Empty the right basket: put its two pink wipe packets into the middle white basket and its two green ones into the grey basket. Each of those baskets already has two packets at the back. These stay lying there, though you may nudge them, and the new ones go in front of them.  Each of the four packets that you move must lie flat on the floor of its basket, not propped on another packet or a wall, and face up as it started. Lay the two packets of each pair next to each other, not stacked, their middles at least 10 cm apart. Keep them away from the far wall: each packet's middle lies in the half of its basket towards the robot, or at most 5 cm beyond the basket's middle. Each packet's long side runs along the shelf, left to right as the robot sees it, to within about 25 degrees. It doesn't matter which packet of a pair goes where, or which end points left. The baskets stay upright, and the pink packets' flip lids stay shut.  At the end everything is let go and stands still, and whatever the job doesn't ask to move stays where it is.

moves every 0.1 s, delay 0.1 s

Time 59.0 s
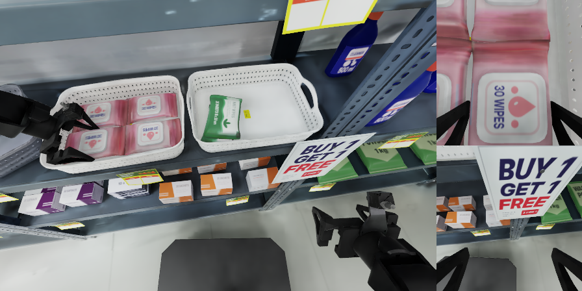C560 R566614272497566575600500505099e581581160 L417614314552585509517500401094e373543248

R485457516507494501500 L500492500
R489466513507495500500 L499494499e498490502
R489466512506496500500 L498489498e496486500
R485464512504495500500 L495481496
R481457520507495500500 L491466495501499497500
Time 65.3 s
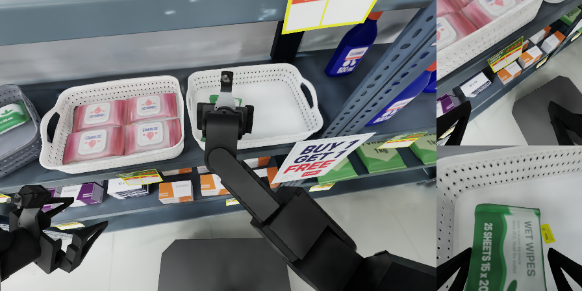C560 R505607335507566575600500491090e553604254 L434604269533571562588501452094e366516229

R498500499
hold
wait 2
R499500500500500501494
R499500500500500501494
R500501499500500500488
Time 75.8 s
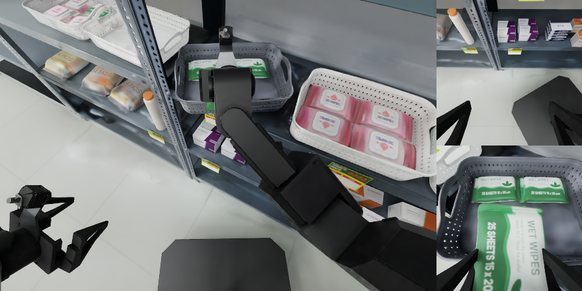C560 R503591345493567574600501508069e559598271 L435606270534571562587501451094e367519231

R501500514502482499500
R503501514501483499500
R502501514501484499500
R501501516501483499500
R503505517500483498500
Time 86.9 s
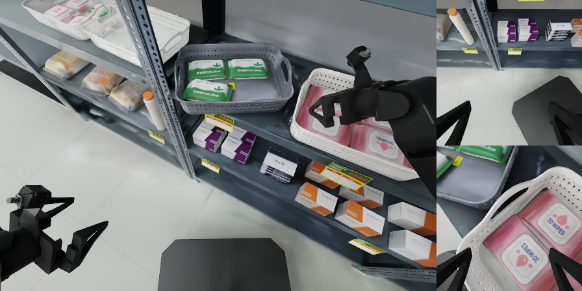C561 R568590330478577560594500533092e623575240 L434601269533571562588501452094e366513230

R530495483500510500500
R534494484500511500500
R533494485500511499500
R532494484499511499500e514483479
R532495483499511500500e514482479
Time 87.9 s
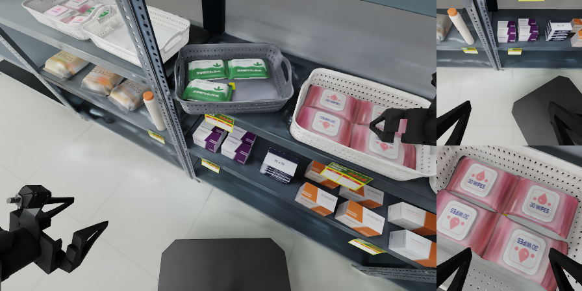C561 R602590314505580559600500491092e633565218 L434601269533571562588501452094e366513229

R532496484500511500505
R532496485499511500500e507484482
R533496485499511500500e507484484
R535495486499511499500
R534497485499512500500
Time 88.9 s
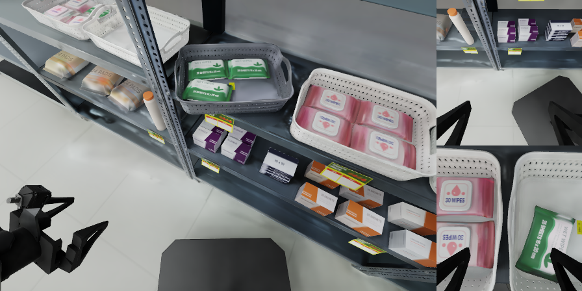C561 R634588299526583549588500453096e635557202 L434601269533571562588501452094e366513229

R533501486498511500500
R525499492499508500500
R520500494500506500500
R517501494500506501500
R516503494500506501500e502494497
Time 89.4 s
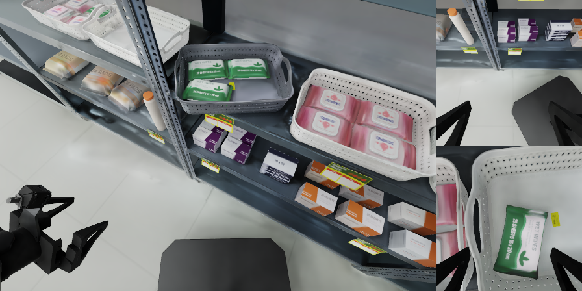C561 R646589294532584543580500441096e635555198 L434601269533571562588501452094e366513229

R514503495500505501500e503493498
R512502494498503500500
R511499498500503500500
R509499499
R509501498500503500500
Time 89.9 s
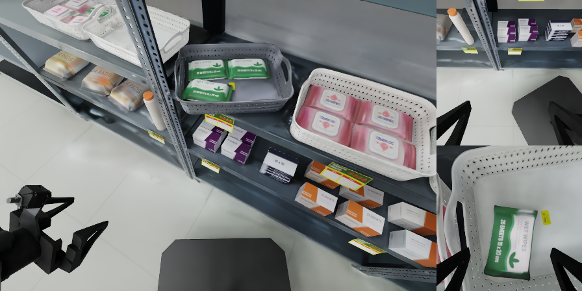C561 R650590291534585541577500436096e636554197 L434601269533571562588501452094e366513229

R509502497500504500500
R508502498500503500500
R505502499
R504501499
R503500500
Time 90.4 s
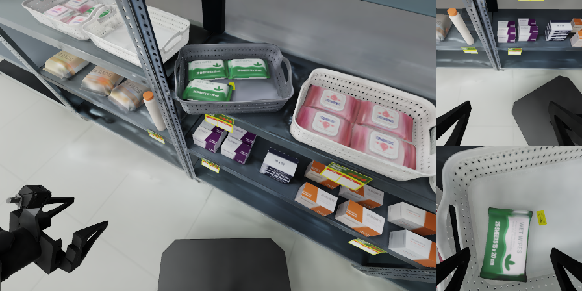C561 R652591291535585539575500434096e636554197 L434601269533571562588501452094e366513229

R503500500
R503500500
R503500500
R503500500
hold
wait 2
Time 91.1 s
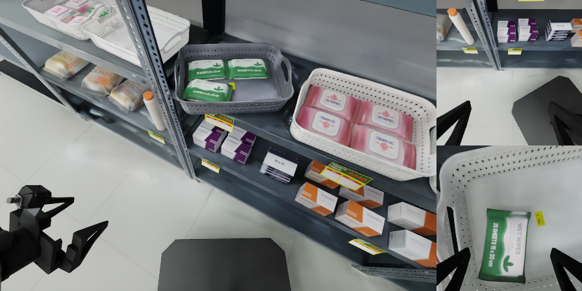C561 R653591290536585539574500433096e635554197 L434601269533571562588501452094e366513229

hold
R502513506504501505494
R505526512507502508494
R507530509507504508495
R504524507504503506500
R500520504502502504500
R498518505
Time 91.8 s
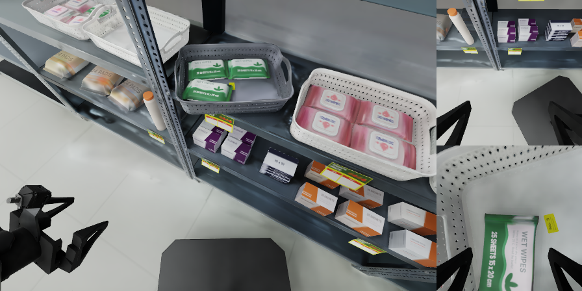C561 R656600293530584545572512431091e631561197 L434601269533571562588501452094e366513229

R497519503
R496518502
R497513502
R497510503
R497509504
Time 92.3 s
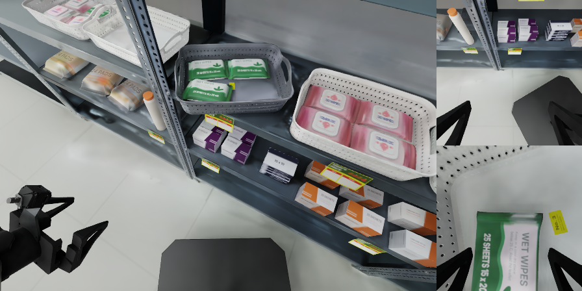C561 R656607293529584545571513431091e629564197 L434601269533571562588501452094e366513229

R496510504
R496508504
R498506502498499498500
R499505502495499495500
R500504501493499493500
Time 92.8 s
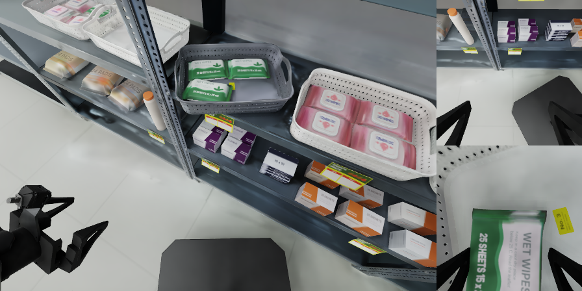C561 R656610293530585544571511431091e629565197 L434601269533571562588501452094e366513229

R501502503494498493500
R500500504497498495500
R499499505
R499498505
R499498505
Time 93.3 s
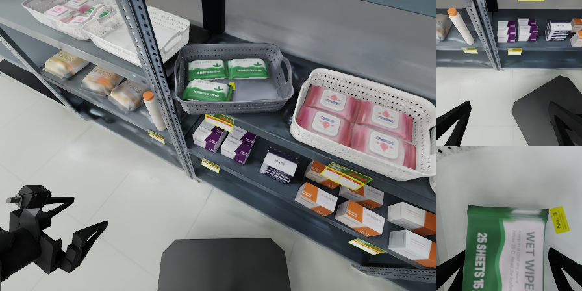C561 R656612292536585538572501431090e631564200 L434601269533571562588501452094e366513229

R499498505
R499498505
R499498504
R500498502
hold
hold
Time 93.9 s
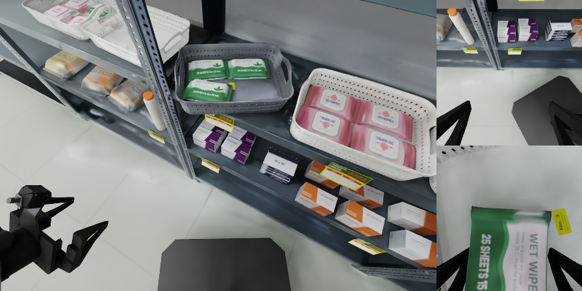C561 R656612293536585539573500431090e631564200 L434601269533571562588501452094e366513229

hold
R500500501500500500494
R500500501500500500494
R500500500500500500488
R500500499500500500488
R500501499500500500488
R500500499500500500488
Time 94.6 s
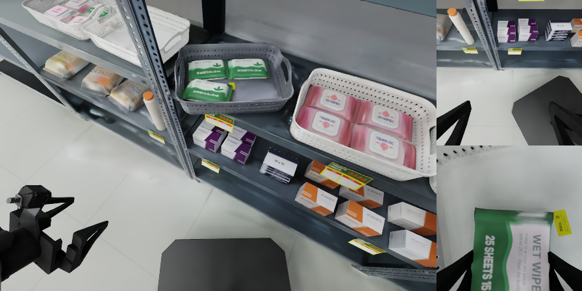C561 R656611294536585539573500431074e631564200 L434601269533571562588501452094e366513229

R500501499500500500488
R500501499500500500488
R500501499500500500494
R499501500500500500494
R499495500500500500494
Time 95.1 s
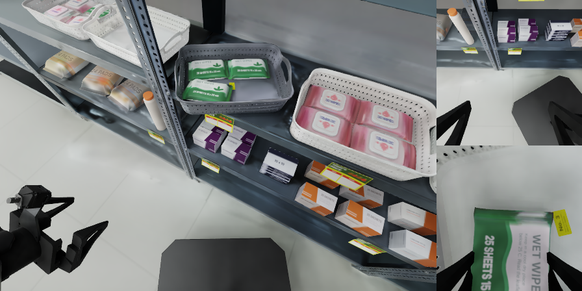C561 R656611294536585539573500431072e631563200 L434601269533571562588501452094e366513229

R500489500500500500504
R500476500
R500463501
R499451505502498499500
R498448505502498499500
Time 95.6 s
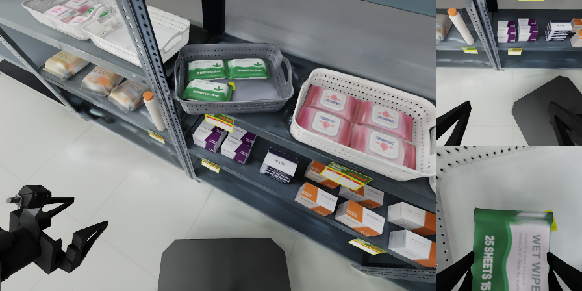C561 R657603292536586536572499430072e633560200 L434601269533571562588501452094e366513229

R488457510502494499500
R479467513502490499500
R469483516501486500500
R466491519501485500500
R463497520501485500500
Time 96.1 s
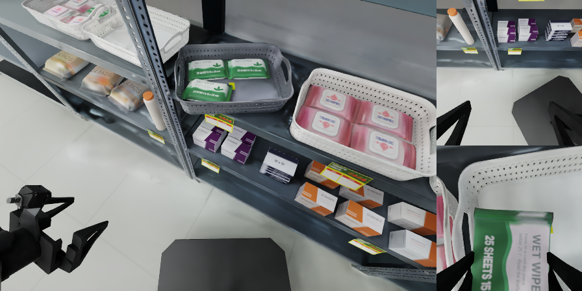C560 R651594297532585541579499439072e638558202 L435606270534571562587501451094e367519231

R462496522502484500500
R462494522502484500500
R463494521501484500500
R462495522501484501500
R463495521502484501500
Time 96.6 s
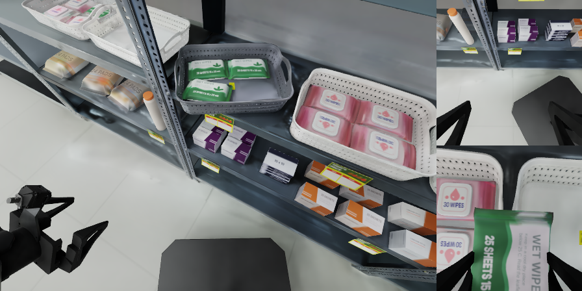C560 R634594305521586547592499461072e640557209 L435606270534571562587501451094e367519231

R464495521502484501500
R464496520501485500500
R464495521501485500500
R463494520502484500500
R465494519502484500500
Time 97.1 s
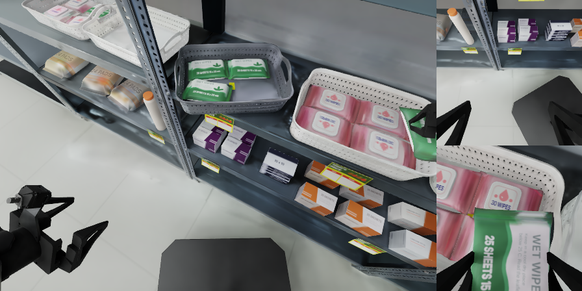C560 R618594315508585551599500486072e641558218 L435606270534571562587501451094e367519231

R465496519501485501500
R465496520501486501500
R465498520501486501500
R464501519500486502500e495507527
R468502520500487501500e495506528
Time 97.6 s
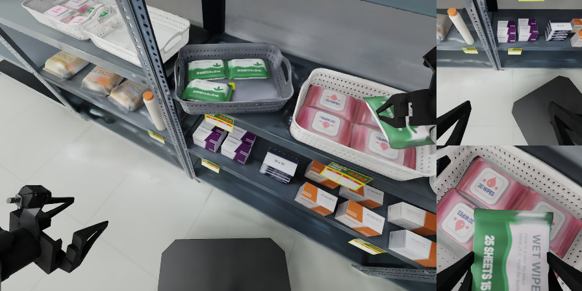C560 R600592323494585553599499514072e639560230 L435606270534571562587501451094e367519231

R469500520500487501500
R467501520500487502500
R466501520500486502500
R467501521500487502500
R467500522500487502500
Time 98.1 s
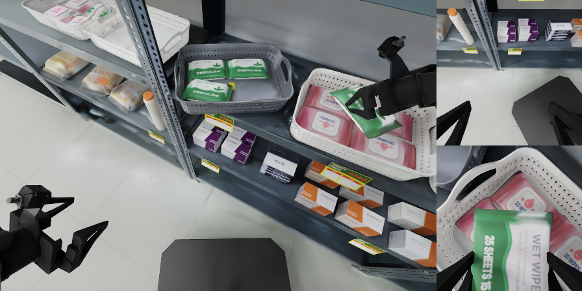C560 R584593331481585549592499538072e636563243 L435606270534571562587501451094e367519231

R466500521500487501500e489501533
R467500521500487501500e489498533
R467499520500486501500
R466500521499487502500
R465499521499487502500
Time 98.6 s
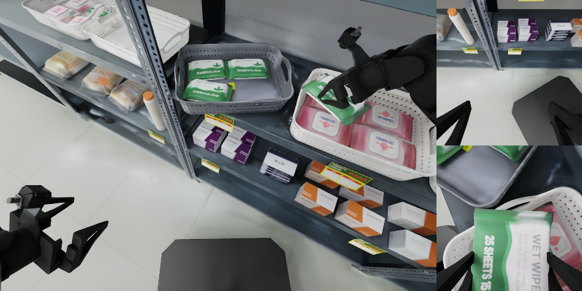C560 R568593340470585543580498560072e630564257 L435606270534571562587501451094e367519231

R466499521500487502500
R466499522500487502500e483494534
R466500521499487501500e482491535
R468498522499487500500
R466499521499487502500
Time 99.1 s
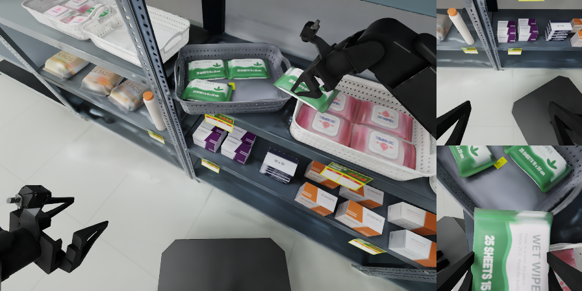C560 R552593348460585533562499578072e621563273 L435606270534571562587501451094e367519231

R466499522500487502500
R466500521499487501500
R466498522499487501500
R478497516499493501500e483487523
R481497514499495501500e485487520
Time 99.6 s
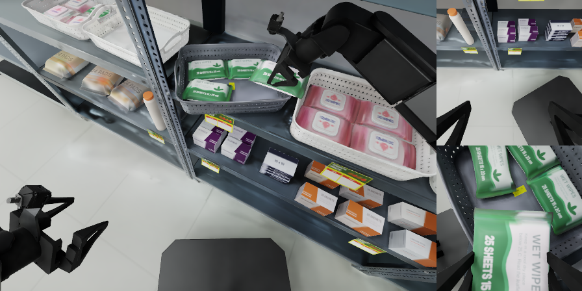C560 R535593356452585522541499591072e609560287 L435606270534571562587501452094e367519231

R483499511500492500500
R479498515499493501500
R483496510500495501500
R487499509500497501500
R490502507500497501500
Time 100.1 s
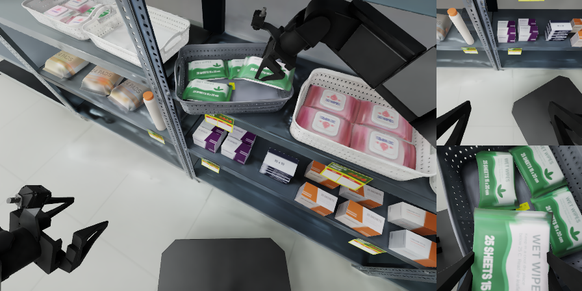C561 R527588359450585516530500595072e601551294 L434601269533571562588501452094e366513230

R489503508500497501500
R488501507500497500500
R490500507500497500500
R491499507501497500500
R491500507501498500500
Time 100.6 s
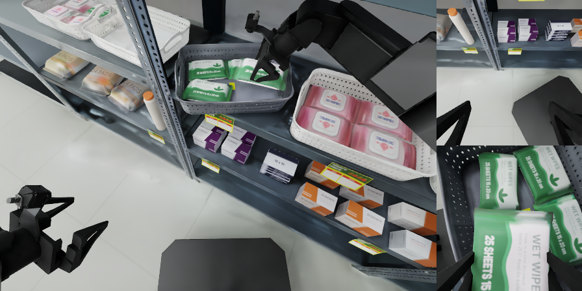C561 R524590361449585513525500597072e597550297 L434601269533571562588501452094e366513230

R492499505
R494498503
R496498503
R496498503
R496498502
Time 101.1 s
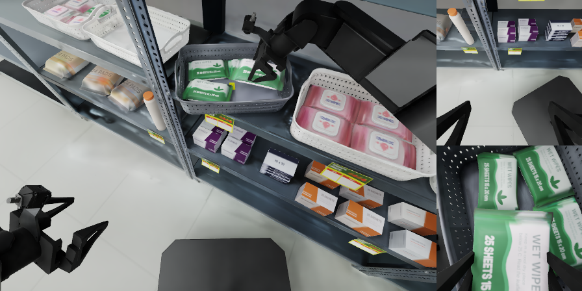C561 R523591362449585513524500597072e596550298 L434601269533571562588501452094e366513230

R495497502
R495497502
R495497502
R495497502
R496497501
R499497502
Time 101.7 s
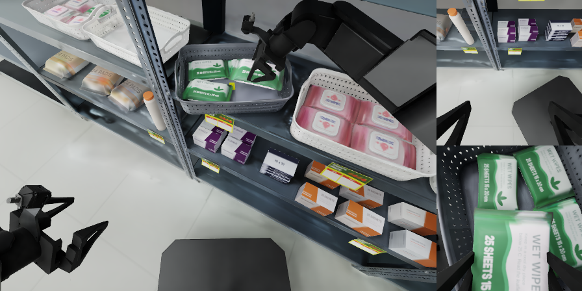C561 R522591362449585513524500597072e595550298 L434601269533571562588501452094e366513230

hold
hold
hold
hold
R500515500499497501500
R501529500499495500500
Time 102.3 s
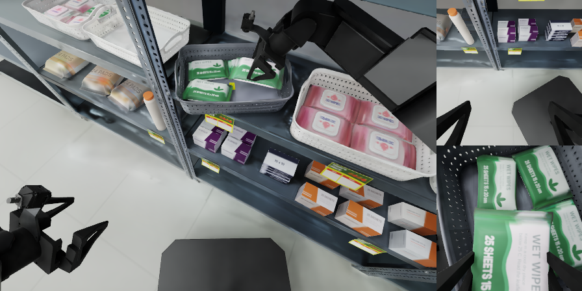C561 R522591363448584513522499597072e595549298 L434601269533571562588501452094e366513230

R504526500
R504522499498499500500
R503523498499498501500
R504527498
R502525497
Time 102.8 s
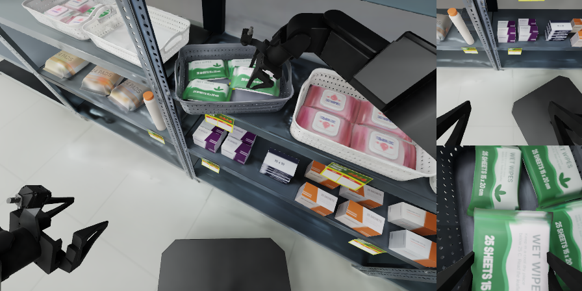C561 R522600364447584511517498598072e592550300 L434601269533571562588501452094e366513230

R500519494
R500519494
R500517495
R501518495
R500515494
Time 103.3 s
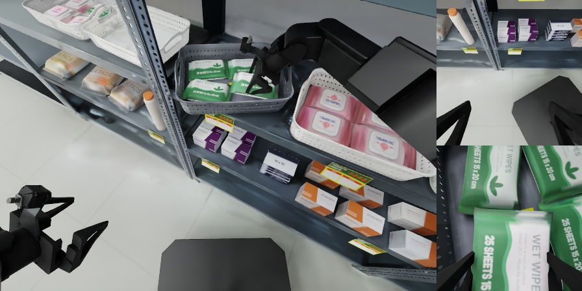C561 R522605364447584511518498598072e590551300 L434601269533571562588501452094e366513230

R500515494
R500514495
R500516495
R500517495
R500515494
